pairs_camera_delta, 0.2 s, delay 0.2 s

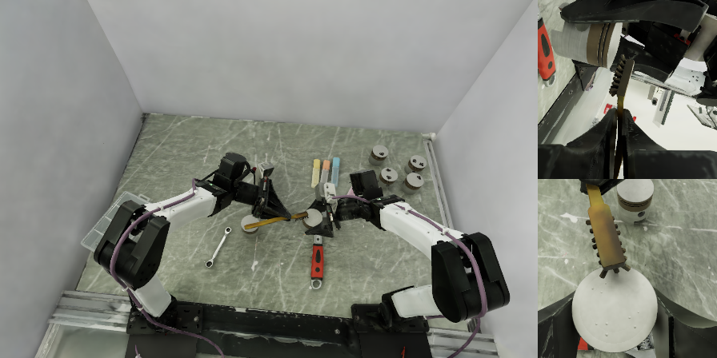R 113 123 859, -94 20 29, -2 -85 53, 55. L 46 95 804, 95 26 17, 30 -61 -73, 6. Camera 901, 0 -53 -85

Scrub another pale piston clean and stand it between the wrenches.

R: position x=+0 y=+0 z=+0 grip=-41 | L: position x=+54 y=+1 z=+20 rotation rx=+4.2 ry=-4.1 rz=+2.2 grip=-6
